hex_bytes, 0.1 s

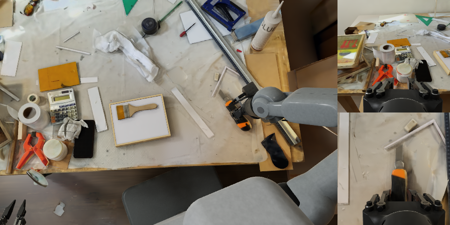R 264 1169 346, -13 97 19, 83 0 56, 39. L -447 956 -2, -1 57 82, 100 0 1, 30. Camera 1193, 0 96 28, 100 0 0

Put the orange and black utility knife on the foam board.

82280B7D97FB80F7FDFFF800800800800800800AAA
